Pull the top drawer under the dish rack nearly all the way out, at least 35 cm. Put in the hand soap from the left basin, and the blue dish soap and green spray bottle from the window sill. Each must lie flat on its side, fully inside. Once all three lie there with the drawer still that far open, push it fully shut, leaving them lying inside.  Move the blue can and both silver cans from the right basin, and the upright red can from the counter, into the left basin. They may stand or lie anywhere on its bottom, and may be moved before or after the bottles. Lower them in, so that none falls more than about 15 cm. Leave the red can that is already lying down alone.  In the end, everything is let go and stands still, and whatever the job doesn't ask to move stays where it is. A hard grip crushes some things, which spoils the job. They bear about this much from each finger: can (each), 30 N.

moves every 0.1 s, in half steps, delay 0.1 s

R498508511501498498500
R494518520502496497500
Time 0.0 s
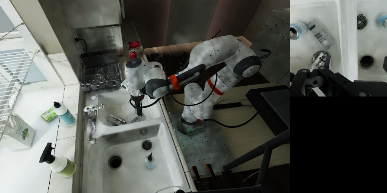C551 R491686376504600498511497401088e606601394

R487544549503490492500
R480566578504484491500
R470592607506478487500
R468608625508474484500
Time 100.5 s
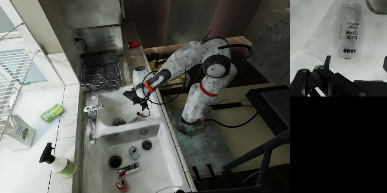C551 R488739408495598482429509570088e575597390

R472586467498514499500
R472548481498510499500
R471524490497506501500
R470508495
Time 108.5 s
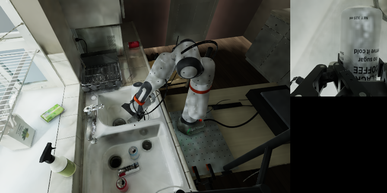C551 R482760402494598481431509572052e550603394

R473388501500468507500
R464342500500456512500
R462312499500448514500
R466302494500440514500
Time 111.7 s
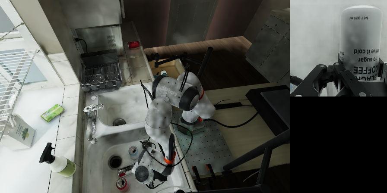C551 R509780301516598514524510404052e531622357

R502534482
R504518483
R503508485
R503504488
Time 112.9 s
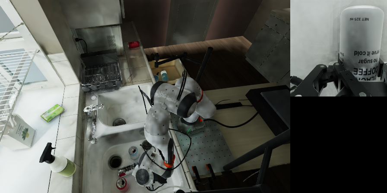C551 R509784299515598514525510404052e530626353

hold
R502500501500500500528
R502500501500500500528
R500490500500500500525
R498478499500500500516
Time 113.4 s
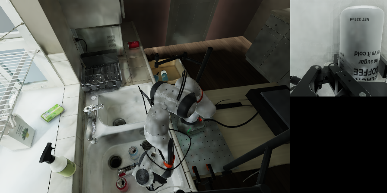C551 R509784299515598514525510404073e530626353

R492444497499500502507
R486412496498502506500
R478366505496504517500
R474334521496506524500
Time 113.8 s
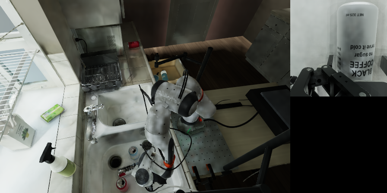C551 R507780296513599511524508403080e532623354

R473306545494510534500
R473290563493514543500
R473282573490516551500
R470284578489516557500
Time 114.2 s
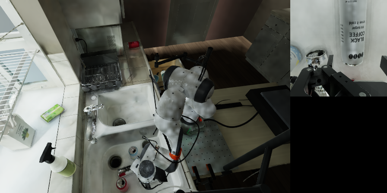C551 R500756297497600506517506402080e547609363

R462290573490514563500
R453296567491512564500
R438304550492510567500
R425310534493510569500
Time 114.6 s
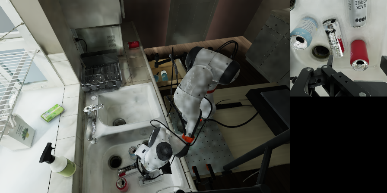C551 R492726302468595500508503400080e571598377

R412318517495510573508
R404324504498508573508
R390334492499508571505
R376340485500508569500
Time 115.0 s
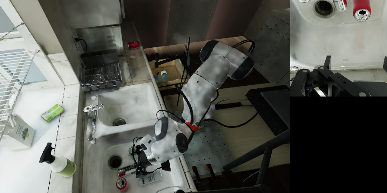C551 R480699302437578498503500400088e586597383

R353364482501510563500
R336386480503512557500
R316412474505514551500
R301432467505514544500
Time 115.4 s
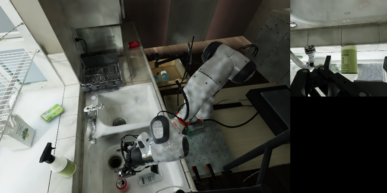C551 R460679300416554500499499400088e585598379

R305450462504512538500
R313458460501510534500
R351468464500508526500
R387474471500506519500
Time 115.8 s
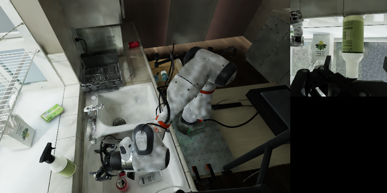C551 R435672297407537506493501400088e565599375

R429476480501504513500
R460476488501502510500
R478476493502502508500
R487476498503502509500
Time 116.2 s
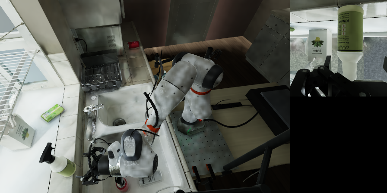C551 R425672294406534507492499400088e554603374

R490478501503502509500
R489480502504502508500
R491486503503502507500
R492492504
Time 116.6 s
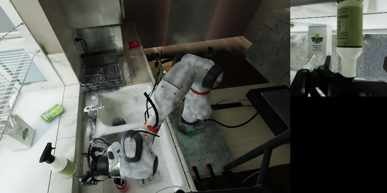C551 R424669294405530508491500400088e554603373

R493498503
hold
hold
hold
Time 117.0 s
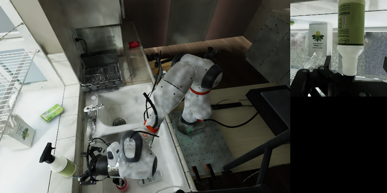C551 R424669294405529509491500400088e553603374

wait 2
R483504501
R463510502
R431522503
R405532502
R391540502
